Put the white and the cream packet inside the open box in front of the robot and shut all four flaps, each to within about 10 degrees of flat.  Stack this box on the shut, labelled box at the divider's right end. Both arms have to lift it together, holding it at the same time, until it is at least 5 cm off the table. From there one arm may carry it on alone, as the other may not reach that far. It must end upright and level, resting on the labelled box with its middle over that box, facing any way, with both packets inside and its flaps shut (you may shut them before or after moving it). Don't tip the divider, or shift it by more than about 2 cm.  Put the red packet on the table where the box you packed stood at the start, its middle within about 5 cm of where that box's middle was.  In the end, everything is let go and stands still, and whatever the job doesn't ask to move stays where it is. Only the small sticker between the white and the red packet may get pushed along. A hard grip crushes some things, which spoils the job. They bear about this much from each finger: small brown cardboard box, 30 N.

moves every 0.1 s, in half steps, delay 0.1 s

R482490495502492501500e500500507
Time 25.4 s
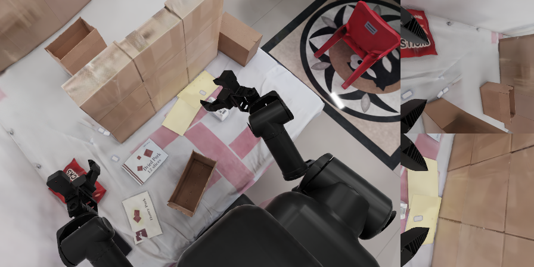C573 R501726364429558541551501586094e581688263 L385728289457559568583497555095e465688183

R434466477507474504500e503496528
R374436446514448507500e502492557
R338418405519424508500e503486582
R342424362521406505500e504476597
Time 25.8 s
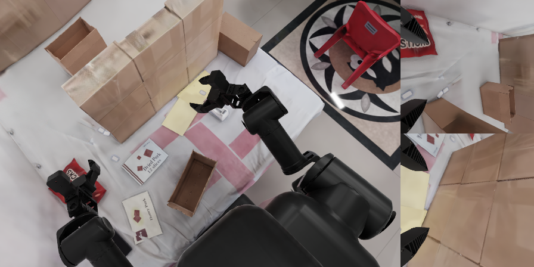C573 R484717356419553525527496596094e582686271 L385728289457559568583497555095e465688183

R377448328522396496500e506466605
R434484313520392485500e509454608
R497518319517396475500e512444604
R556546349515406467500e517440593
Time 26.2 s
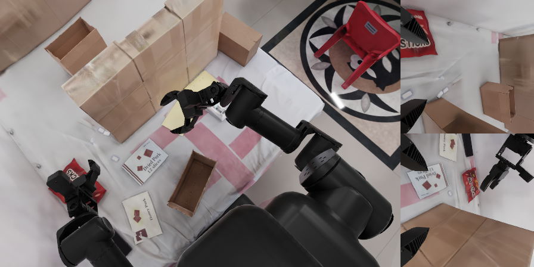C573 R465708321423557471455484588094e584679291 L385728289457559568583497555095e465688183

R596558386513418463500e517440579
R610556427509432465500e515444563
R598544458506452470500e513454545
R566528482503472481500e509472526
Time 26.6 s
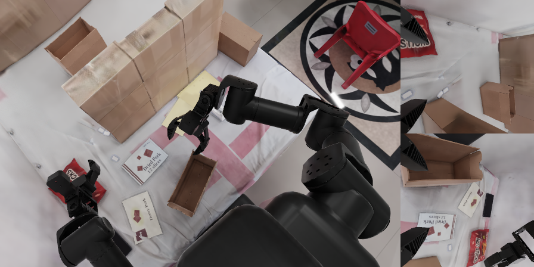C573 R483718300464574444413495550094e587668306 L385728289457559568583497555095e465688183

R527510492500488493500e503488509
R506502499
hold
hold
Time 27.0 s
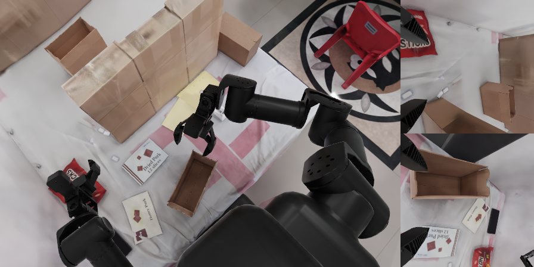C573 R489721299473577442409500542094e588665308 L385728289457559568583497555095e465688183

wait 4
R496518488500502500493
R491536474500502500493
R488556458500500500486
R484564453500500500486
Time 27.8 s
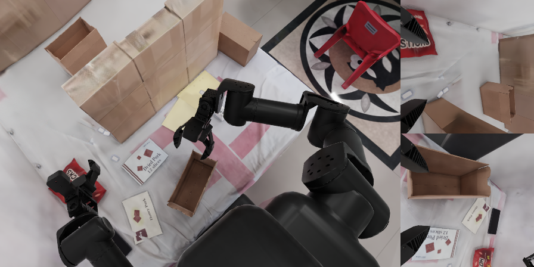C573 R487725296472577442410499543089e587667307 L385728289457559568583497555095e465688183

R484558456498500499486
R485548461498500499486
R487538472500500500486
R491532474500500500486
